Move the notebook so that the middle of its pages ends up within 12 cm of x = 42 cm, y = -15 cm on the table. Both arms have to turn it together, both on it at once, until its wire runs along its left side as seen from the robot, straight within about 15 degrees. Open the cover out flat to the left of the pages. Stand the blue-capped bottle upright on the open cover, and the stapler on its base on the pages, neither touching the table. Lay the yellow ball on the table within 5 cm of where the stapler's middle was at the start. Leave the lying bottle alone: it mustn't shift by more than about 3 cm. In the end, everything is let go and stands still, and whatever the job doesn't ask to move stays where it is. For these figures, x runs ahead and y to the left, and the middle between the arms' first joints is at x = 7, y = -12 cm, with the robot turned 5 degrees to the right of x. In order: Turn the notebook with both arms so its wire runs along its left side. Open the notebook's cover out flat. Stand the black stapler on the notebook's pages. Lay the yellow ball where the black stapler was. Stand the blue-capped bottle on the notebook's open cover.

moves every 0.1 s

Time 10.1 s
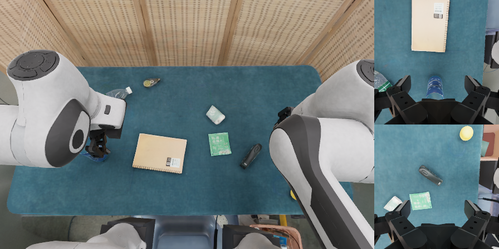C568 R569641293499600500496500400085e564557175 L446643299498600499493499400085e440558181

R490509501500500500460 L499515502499501500460
R480518502500501500460 L499530504499501500460
R464532504500502500460 L498553507498502499460
R450545505499503500460 L497572508496503499460
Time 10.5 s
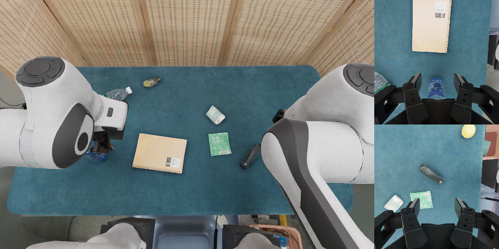C568 R564644294500600502496502400050e564556176 L446649300498600501493500400048e440556184

R441553505499503501460 L496585509494504499460
R438557505498503501460 L495590510493504499460
R439557505498504501469 L495590511493504499467
R440556506498504501483 L495589512494505499483
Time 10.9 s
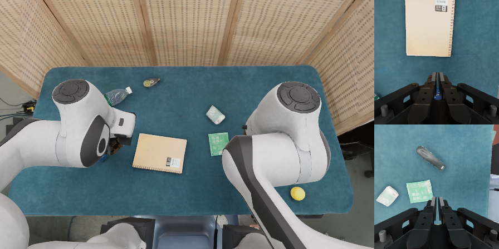C568 R548658296501600502494502400003e563553184 L445672303499600497491497400003e440551201

R440555506498504502495 L494584513494504499495
R440555506498504502500 L494579514495504499500
R439556505497504502500 L494567515496503500500
R439556505497505502500 L494556517497502500500
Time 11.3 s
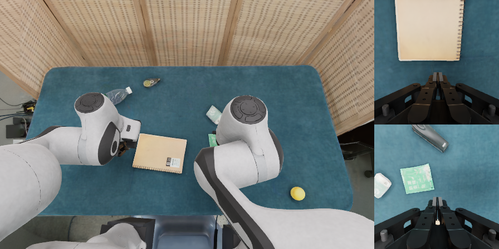C568 R532673297502600503492503400001e560550199 L444693306500600494488494401001e441549225

R438556506497505502499 L496537514497502500499
R437555508497505502499 L496522511
R444555508497503501499 L497511507
R452554508497502501499 L497504505
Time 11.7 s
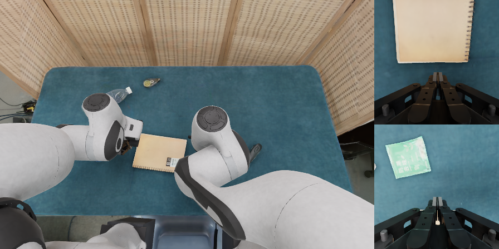C568 R515687298501600502488502401001e556550218 L443700308499600492488492401001e442551236

R463550507497501501499 L498503503
R471546506 L498503502
R481532505 L498503501
R488519503 L499503501
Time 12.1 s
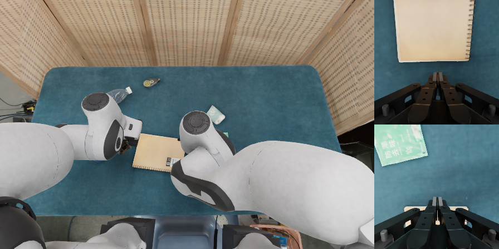C568 R508699299500600500487499401001e554553234 L443700309500600492487492401001e441551236

R494509503 L500503501
R497503503 L500503501
R499501503 L501502501
R499501502
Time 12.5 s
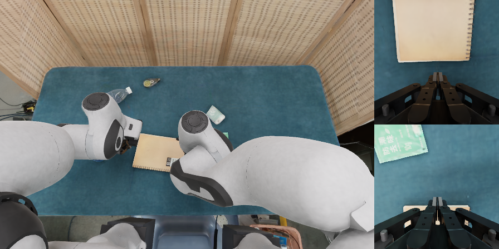C568 R507700300499600499487499401001e554554236 L442700309499600492486492401001e441551237

R499502501
R499502500
R499502500
R499502500
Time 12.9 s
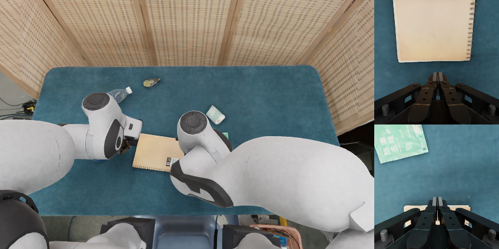C568 R507700300500600500487500401001e554554237 L442701309499600492486492401001e441551238

hold
hold
hold
hold
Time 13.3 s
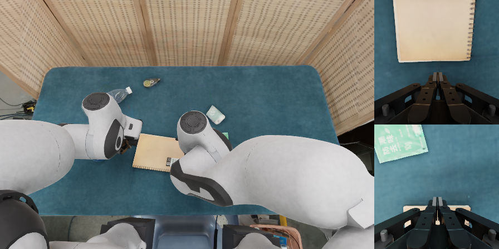C568 R506701300500600499487499401001e554555237 L442701309499600492486492401001e441551238

hold
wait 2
R500504500 L500503499
R500509500 L500507499
R500515500 L500513499
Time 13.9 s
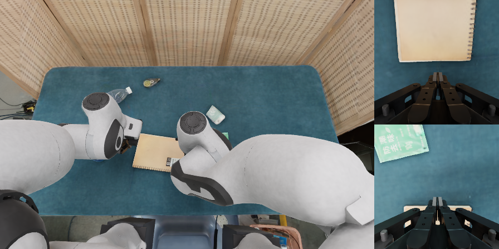C568 R506702300500600500487500401001e554555238 L442701309500600492487492401001e441551238

R500520499 L500520498
R499517499 L500519497
R499517499 L500520497
R498514500 L500518497
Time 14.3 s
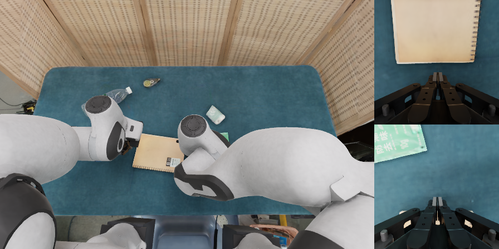C568 R507707300500600500487500401001e553557243 L442705309500600492487492401001e442552242

R498511501 L500515498
R498510501 L500514499
R499509501 L500513499
R499506501 L500510500
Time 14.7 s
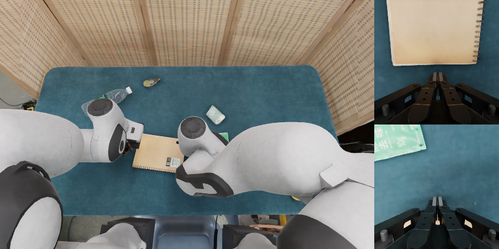C568 R507710300500600499487499401001e553559246 L442708309500600492487492401001e442554246

R499505501 L500509500
R499505501 L501509500
R499504501 L501508501
R499504501 L501508501
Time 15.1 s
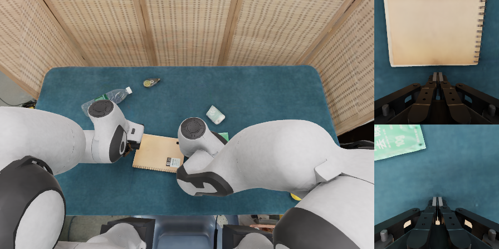C568 R507712300500600499487499401001e552559248 L442710309500600492487492401001e442554247

R499503501 L501507501
R499503501 L501507501
R499502501 L501506501
L501505502
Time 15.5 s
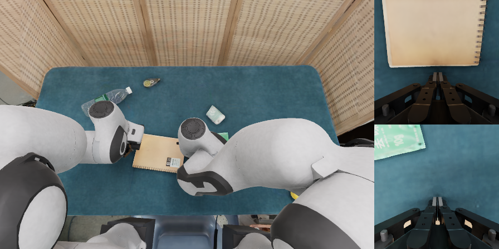C568 R507713300500600499487499401001e552560248 L442711308500600492487492401001e442555248

L501505502
L501504502
L501504502
L501503501
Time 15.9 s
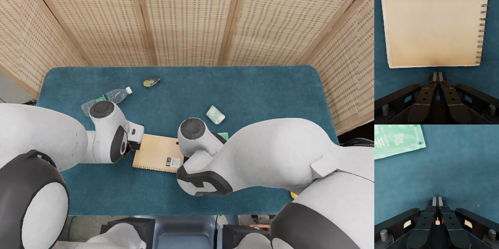C568 R506713300500600499487499401001e552560249 L442712309500600492487492401001e442555249

hold
hold
hold
hold
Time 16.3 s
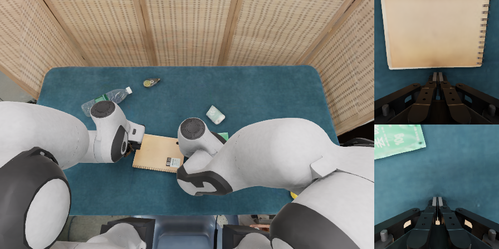C568 R506713300500600500487500401001e552560249 L442712309500600492486492401001e442555250

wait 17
R498500500 L502499499
R495501500 L504499499
R492501501 L507500499
R489502502 L510500498
R487502503 L513500498
R486503503 L515500497
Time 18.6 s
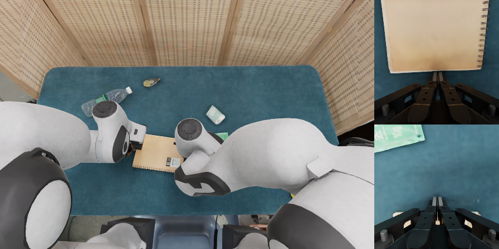C568 R503713300500600500487500401001e551560249 L444712309500600492485492401001e443555250

R486503504 L517500497
R486502504 L517500496
R484500504 L519498496
R482498504 L521497495
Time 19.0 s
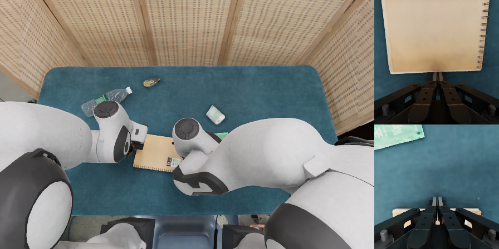C568 R503713300501600500487500401001e550561249 L445712309500600492486492401001e443555250

R482492504 L521492495
R481487504 L520488495
R482483500501503502499 L522487497501503500499
R484479496501507502499 L524487499502506500499
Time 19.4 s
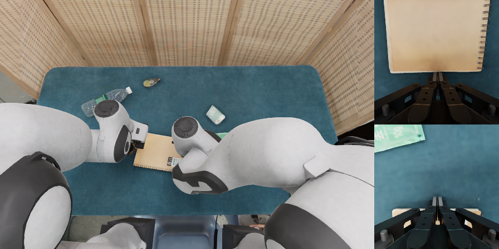C568 R504712300503600499485499401001e550560249 L446711310500600494486494401001e443555249

R486478490502512503499 L529490500503512500499
R488478485502516503499 L532493501503517499499
R489478480502519504499 L536496503504522499499
R488478477502522504499 L539499504504524500499
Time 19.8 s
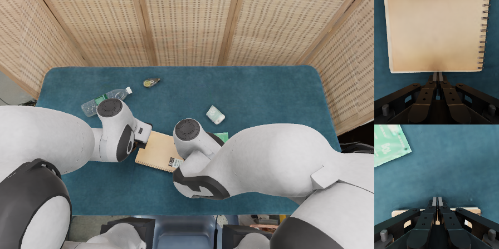C568 R506711296504600497470499405001e551559245 L450708313500600499472499404001e444554248

R488479477502524504499 L542500505503526500499
R487480479503525503499 L543502505501527501499
R486481482502525502499 L544503506499528501499
R485481484502525501499 L545505506498528501499
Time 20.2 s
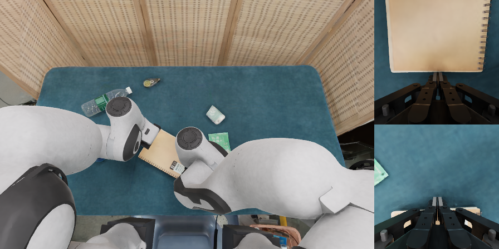C568 R508710288505600495448499415001e551556240 L458706318501600503450504413001e445554248

R484482488501523501499 L543508503497527502499
R484482491501521500499 L541512500495524502499
R483483498502515502499 L533514495495518502499
R483483501502513502499 L530515493494516502499
